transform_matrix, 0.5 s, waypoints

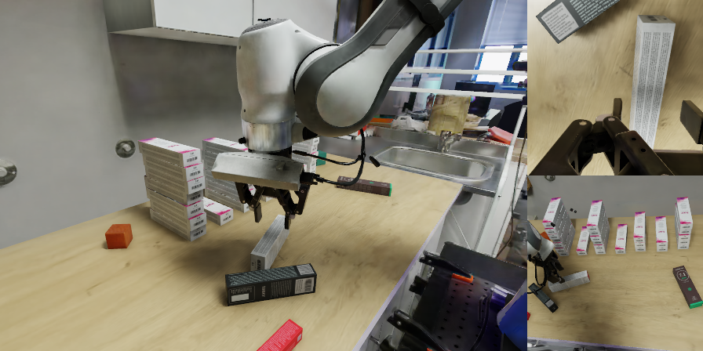R 445 184 84, 7 -17 -98, 94 35 0, 59. Camera 135 569 365, 62 -70 -35, -75 -66 2
matrix: -0.339 0.938 0.066 0.445 0.922 0.346 -0.175 0.184 -0.187 0.001 -0.982 0.084; gripper: 0.059

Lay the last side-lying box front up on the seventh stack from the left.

matrix: -0.337 0.939 0.064 0.454 0.922 0.343 -0.177 0.175 -0.188 0.000 -0.982 0.031
